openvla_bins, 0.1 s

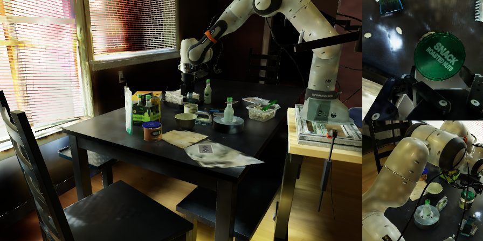R 40 -121 1553, 0 95 32, -41 29 -86, 81. Camera 478, 0 -95 -32

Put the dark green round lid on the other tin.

128 130 129 128 128 128 169
